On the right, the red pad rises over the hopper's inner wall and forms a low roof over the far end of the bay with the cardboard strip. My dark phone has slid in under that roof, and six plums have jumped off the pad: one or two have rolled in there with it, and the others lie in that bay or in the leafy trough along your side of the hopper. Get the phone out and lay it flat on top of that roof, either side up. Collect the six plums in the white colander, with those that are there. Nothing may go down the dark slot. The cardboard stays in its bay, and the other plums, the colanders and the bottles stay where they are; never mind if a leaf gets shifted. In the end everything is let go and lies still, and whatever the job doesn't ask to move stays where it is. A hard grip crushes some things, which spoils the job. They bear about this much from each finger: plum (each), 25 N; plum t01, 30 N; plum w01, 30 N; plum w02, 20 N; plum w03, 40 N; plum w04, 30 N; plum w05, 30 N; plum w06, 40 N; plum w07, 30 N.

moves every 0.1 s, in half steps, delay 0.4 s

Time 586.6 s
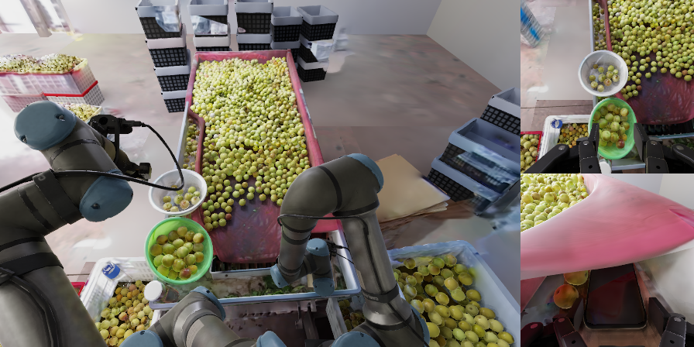C547 R574768401517544588598499482075 L421630364500588547600499501044

R498494488
R498488478
R496474454494500501490
R494464442488500502490
R492458430481500505490
R492458430477500506490
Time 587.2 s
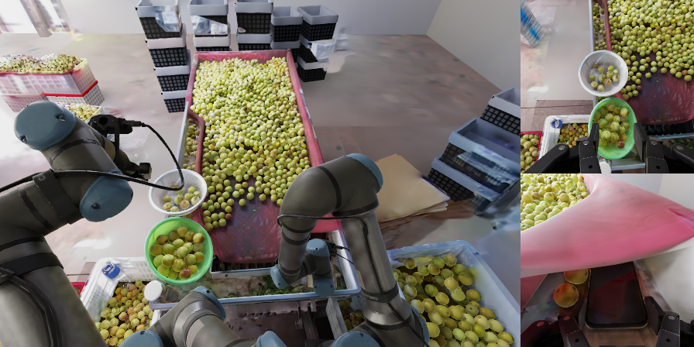C547 R574767399517544588598499482072 L421630364500588547600499501044

R492458430471500507490
R492456430466500506490
R493456432463500508490
R493458432463500508490
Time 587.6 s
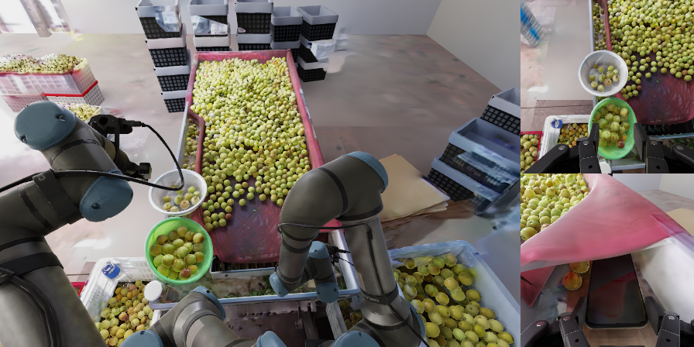C547 R574761388516552584598499482072 L421630364500588547600499501044

R493460434465502508490
R491460437465502506490
R492468453473500507490
R492476467481500505490
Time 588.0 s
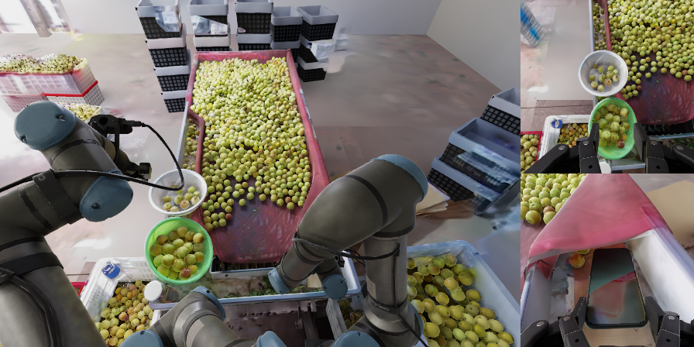C547 R573754375514570570598498482072 L421630364500588547600499501044

R497488484492500503490
R497492496
R498498502
hold
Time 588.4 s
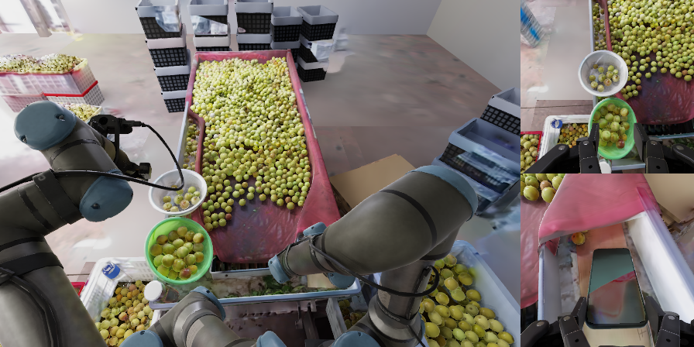C547 R571748364511583554598499482072 L421630364500588547600499501044

hold
hold
R500480502
R500462500
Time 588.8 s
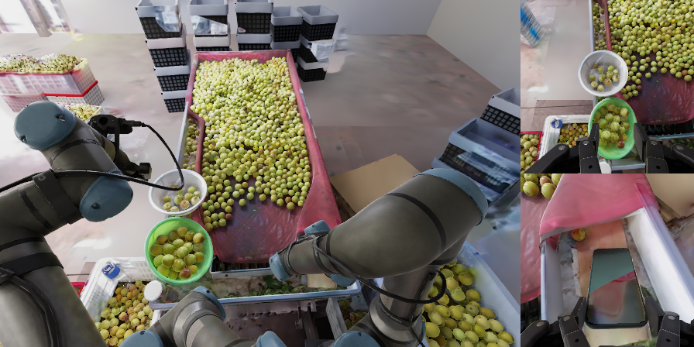C547 R571747362511585552598499482072 L421630364500588547600499501044

R501428504506498499490
R501408508510498496490
R502408536517496495490
R506424558523496494490
R509462588531494493490
R511486602535494490490
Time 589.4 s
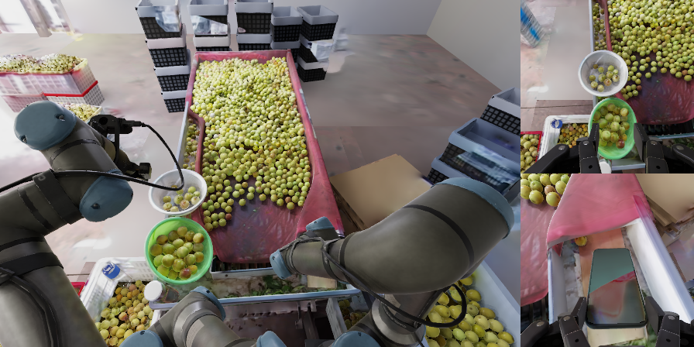C547 R572738363511584554598499482072 L421630364500588547600499501044

R511510612537494490490
R513514611535494490490
R513524611535494490490
R513528609535494490490
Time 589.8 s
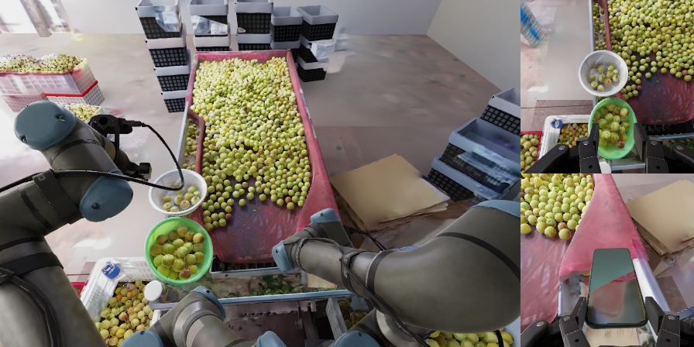C547 R572726374512573567599498485072 L421630364500588547600499501044

R509542588529496491490
R506550570523498494490
R503546540513498496490
R502536526508498497490
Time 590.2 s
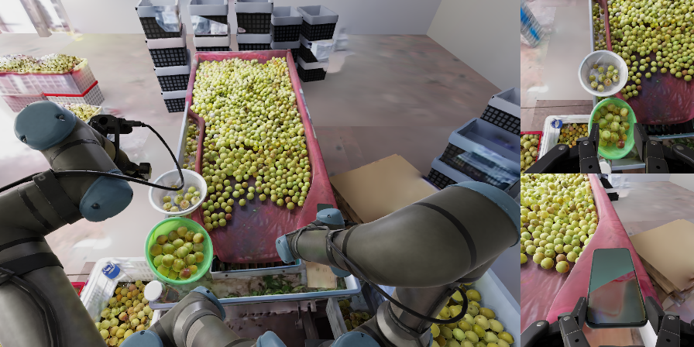C547 R575729395513555582599494488072 L421630364500588547600499501044

R502524512
R502522510502500500490
R501512504
R500506502
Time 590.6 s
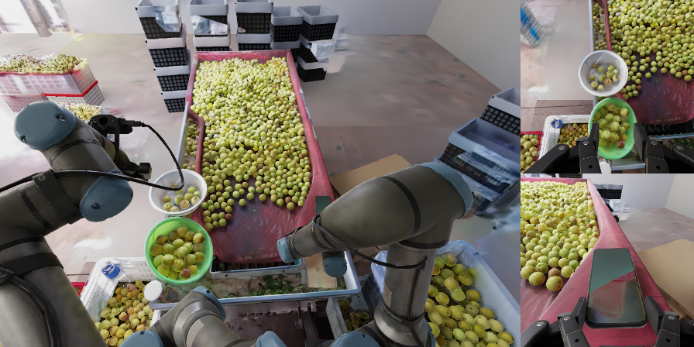C547 R575737406513543589599492489072 L421630364500588547600499501044

hold
hold
hold
R500502500500500500514
